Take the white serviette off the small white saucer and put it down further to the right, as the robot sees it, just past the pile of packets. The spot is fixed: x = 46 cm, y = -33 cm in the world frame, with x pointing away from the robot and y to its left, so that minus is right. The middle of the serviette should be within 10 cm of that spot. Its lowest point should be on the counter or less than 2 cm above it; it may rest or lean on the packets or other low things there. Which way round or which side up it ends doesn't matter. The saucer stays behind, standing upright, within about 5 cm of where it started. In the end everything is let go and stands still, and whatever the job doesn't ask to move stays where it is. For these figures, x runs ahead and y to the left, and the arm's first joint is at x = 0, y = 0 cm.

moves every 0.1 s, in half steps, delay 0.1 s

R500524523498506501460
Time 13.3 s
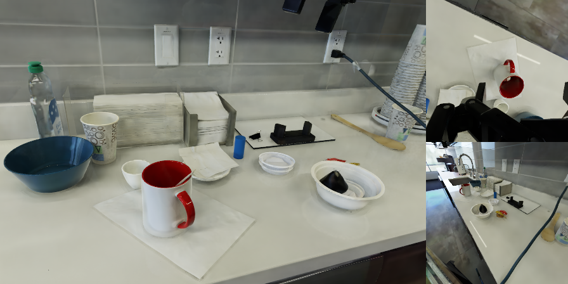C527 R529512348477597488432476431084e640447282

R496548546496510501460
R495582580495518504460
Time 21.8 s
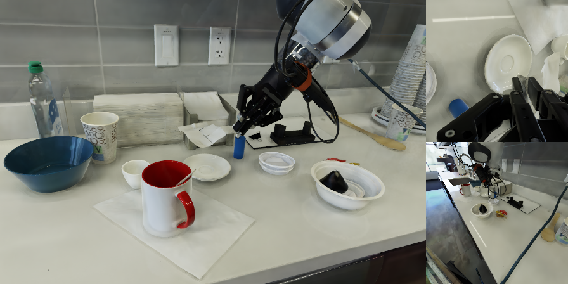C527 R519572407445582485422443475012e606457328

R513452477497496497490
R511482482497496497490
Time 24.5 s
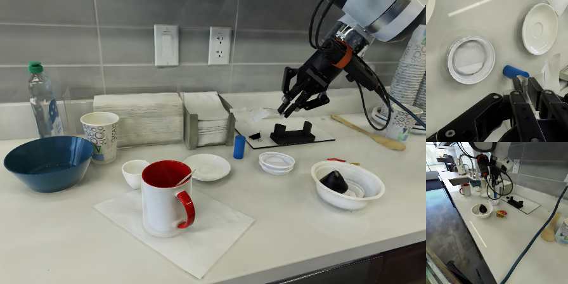C527 R549565419448586500415448506011e616452321

R672508541501570496490
R672514539502570495490
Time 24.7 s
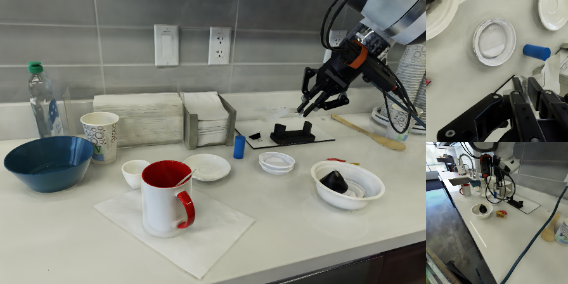C527 R562566424451586509416450521011e619451319

R671524537502568495490
R670534533502568495490
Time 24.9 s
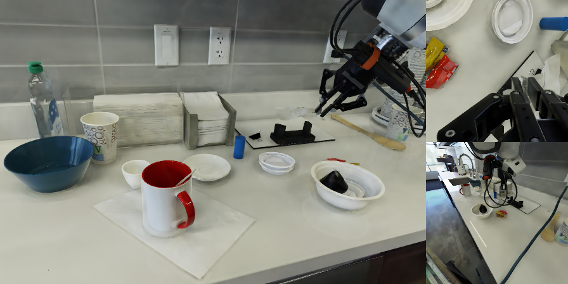C527 R575568428454587517420452535011e621450318

R663554521501562496490
R658574510501556496490
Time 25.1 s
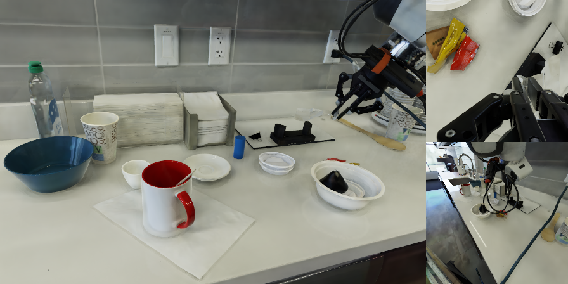C527 R588570432459588524426453548011e622450319

R632600485501538497490
R611620466503522497490
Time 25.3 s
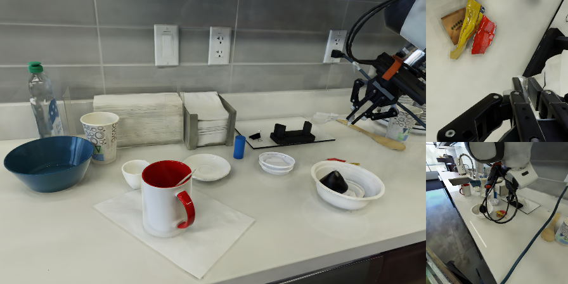C527 R599575433463588528433453557011e623451320

R593620449503510497490
R586612441502504495490
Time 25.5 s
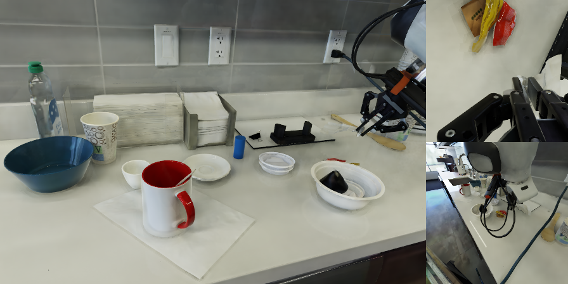C527 R606583431463588530436453561011e623452324

R580586437504502492490
R576564436504502494490
